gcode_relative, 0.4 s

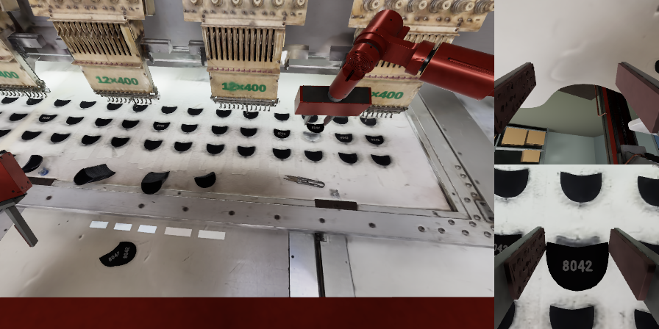R 656 -206 65, 48 -2 -88, -4 -100 0, 52. L 271 461 80, -46 -22 -86, 44 -90 0, 67. Base. Head 0 52. Camera 113 1 534, 62 0 -78, 0 -100 0

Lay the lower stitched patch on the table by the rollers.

T1 G91 G1 X-80.5 Y144.4 Z12.1 A-0.4 B-3.2 C30.5 S47.5
T2 G91 G1 X0.0 Y0.0 Z0.0 A0.0 B0.0 C0.0 S66.9
M100 (base) 0.0 -0.1 -0.1
